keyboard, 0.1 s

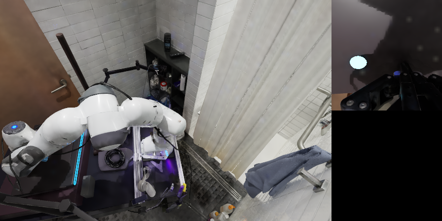R -723 838 313, -37 93 -7, 17 -1 -99, 0. Camera 986, 0 78 63, 100 0 0

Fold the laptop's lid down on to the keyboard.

> a1 f3
